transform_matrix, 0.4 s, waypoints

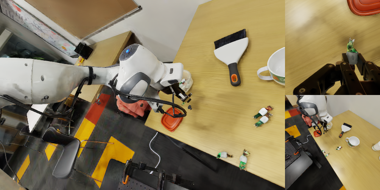R 524 -160 100, 3 1 -100, 66 75 3, 20. Camera 239 -514 631, 37 72 -59, 26 -69 -67
matrix: -0.746 0.665 0.032 0.524 0.666 0.746 0.011 -0.160 -0.016 0.029 -0.999 0.100; gripper: 0.020

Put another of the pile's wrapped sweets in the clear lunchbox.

matrix: -0.864 0.503 0.003 0.635 0.503 0.864 -0.005 -0.088 -0.005 -0.002 -1.000 0.118; gripper: 0.000
